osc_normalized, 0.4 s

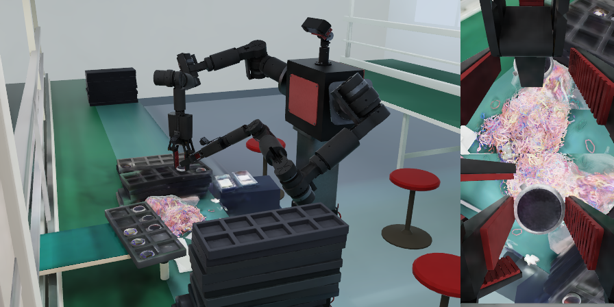R 493 -115 248, 0 0 -100, 64 -77 0, 44. L 473 -96 272, 54 -65 -54, -77 -64 0, 61. Camera 938 1675 970, -32 -88 -34, -94 34 0

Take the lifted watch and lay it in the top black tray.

[0.000, 0.000, 0.000, 0.000, 0.000, 0.000, 0.10, -0.086, 0.109, 0.092, 0.000, 0.000, 0.000, -0.44]
